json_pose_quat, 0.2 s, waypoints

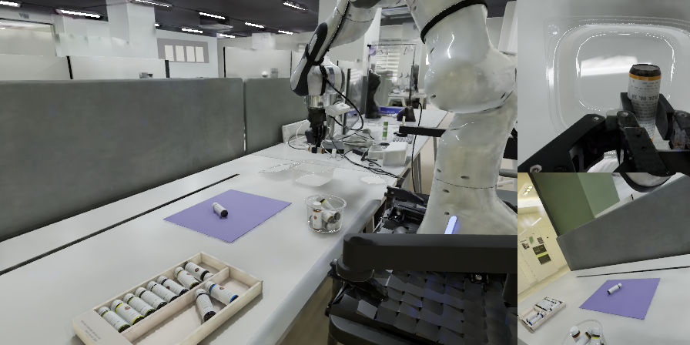R 492 -438 136, -1 -6 -100, 13 99 -6, 24. Camera 20 758 417, 50 -82 -28, -85 -52 0
{"arm": {"position": [0.492, -0.438, 0.136], "rotation": [0.001, -0.063, -0.998, 0.031], "gripper": 0.024}}

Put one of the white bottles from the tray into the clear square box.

{"arm": {"position": [0.483, -0.460, 0.134], "rotation": [0.004, -0.057, -0.998, 0.037], "gripper": 0.000}}
